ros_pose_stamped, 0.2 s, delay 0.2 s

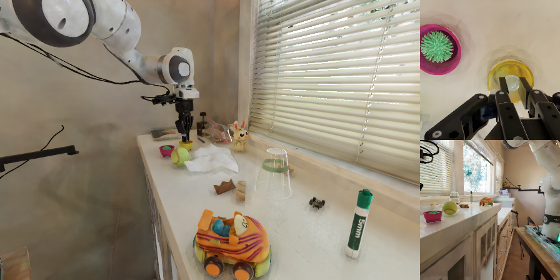R 681 213 50, 0 0 -100, 87 49 0, 19. Camera 185 -462 281, 66 70 -28, 73 -69 -1
pose: {position: {x: 0.6807, y: 0.2126, z: 0.0504}, orientation: {x: 0.503, y: 0.864, z: -0.002, w: 0.000}}
gripper: {position: 0.0195}

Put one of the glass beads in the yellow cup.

pose: {position: {x: 0.6814, y: 0.2119, z: 0.0420}, orientation: {x: 0.500, y: 0.866, z: -0.002, w: -0.004}}
gripper: {position: 0.0334}
